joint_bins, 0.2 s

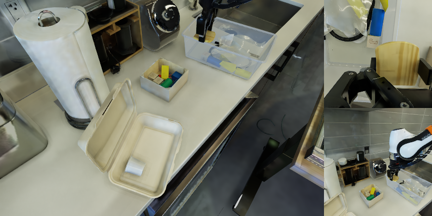R joints -6 15 22 -118 -12 130 12, 559 139 149, -1 -6 -100, -18 98 -5, 64. Camera 284 728 555, 38 -46 -80, -78 -63 0

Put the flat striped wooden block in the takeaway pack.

142 132 133 130 125 129 143 66
